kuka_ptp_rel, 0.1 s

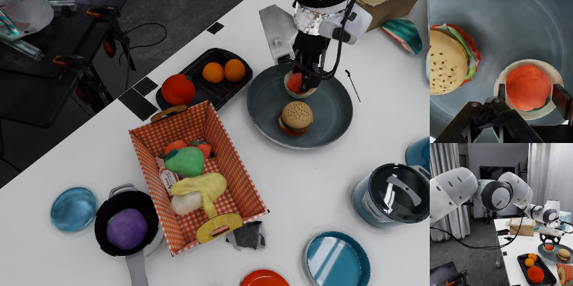R joints -9 60 5 -64 -3 128 -24, 782 -68 54, 7 2 -100, -36 93 -1, 58. Camera 692 -549 577, -12 45 -89, 97 23 -2

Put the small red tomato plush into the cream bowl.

PTP_REL {A1 -0.01, A2 -0.08, A3 0.00, A4 -0.17, A5 0.00, A6 0.21, A7 -0.01}
GRIP(62.2)
